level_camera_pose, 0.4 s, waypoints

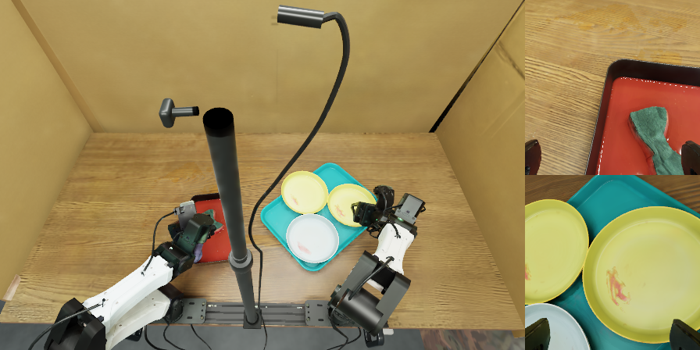R 315 847 454, -21 67 71, 95 31 -2, 65. L -244 858 422, -23 55 80, 96 0 27, 81. Camera 994, -1 82 57, 100 2 0
R579712364479567571595531498065 L439714355477555580596500527081

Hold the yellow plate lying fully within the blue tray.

R592713372471582550594534500050 L446715359470568567589494545074
